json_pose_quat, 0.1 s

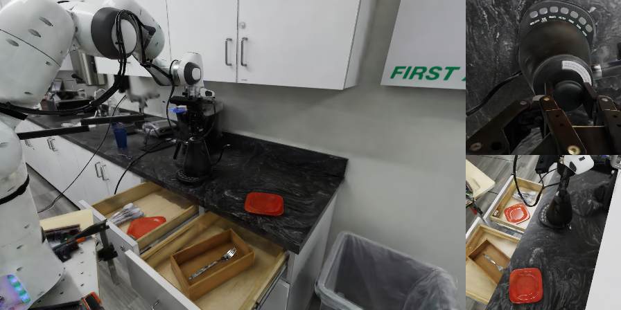R 595 397 428, -1 0 -100, -50 87 0, 35. Camera 188 -568 729, 50 78 -37, 85 -53 2
{"arm": {"position": [0.595, 0.397, 0.428], "rotation": [0.005, 0.258, -0.966, 0.000], "gripper": 0.035}}

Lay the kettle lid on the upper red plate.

{"arm": {"position": [0.595, 0.396, 0.449], "rotation": [0.006, 0.259, -0.966, 0.001], "gripper": 0.000}}
